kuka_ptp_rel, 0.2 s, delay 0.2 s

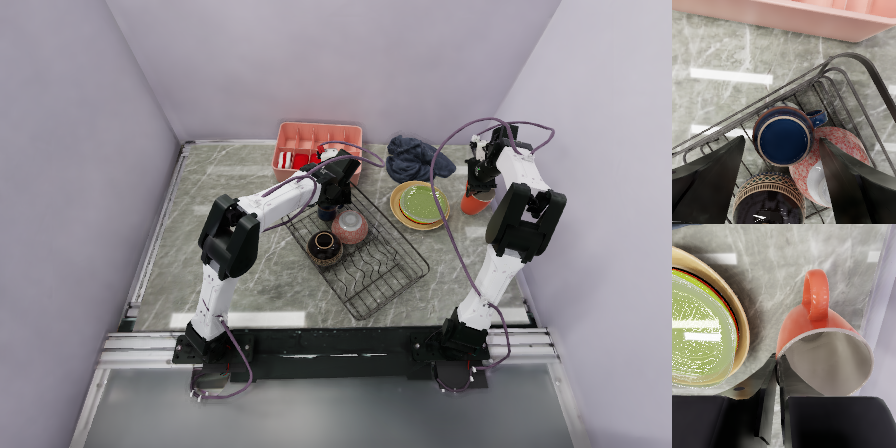R joints -18 122 104 -50 -7 -17, 452 -438 96, 39 1 -92, 1 -100 -1, 5. L joints -42 124 104 -42 -27 -39, 414 16 106, 61 6 -79, 10 -100 0, 79. Camera -126 10 857, 51 -2 -86, -1 -100 2

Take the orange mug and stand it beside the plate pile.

R: PTP_REL {A1 -0.02, A2 -0.10, A3 -0.21, A4 0.11, A5 0.08, A6 -0.02}
R: GRIP(20.4)
L: PTP_REL {A1 -0.01, A2 -0.05, A3 0.04, A4 -0.05, A5 0.00, A6 -0.01}
